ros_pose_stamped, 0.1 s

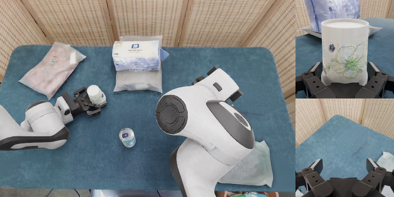R 489 -242 307, 43 -56 -71, -79 -62 0, 85. L 585 208 19, 61 -74 -28, -77 -64 0, 85. Camera 245 -20 862, 37 0 -93, 5 -100 1
right_pose: {position: {x: 0.4894, y: -0.2418, z: 0.3069}, orientation: {x: 0.831, y: -0.404, z: 0.343, w: 0.169}}
right_gripper: {position: 0.0846}
left_pose: {position: {x: 0.5847, y: 0.2082, z: 0.0193}, orientation: {x: 0.725, y: -0.337, z: 0.543, w: 0.256}}
left_gripper: {position: 0.0847}

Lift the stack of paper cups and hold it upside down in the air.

right_pose: {position: {x: 0.4894, y: -0.2418, z: 0.3069}, orientation: {x: 0.831, y: -0.404, z: 0.343, w: 0.168}}
right_gripper: {position: 0.0850}
left_pose: {position: {x: 0.5851, y: 0.2095, z: 0.0214}, orientation: {x: 0.725, y: -0.338, z: 0.544, w: 0.255}}
left_gripper: {position: 0.0850}
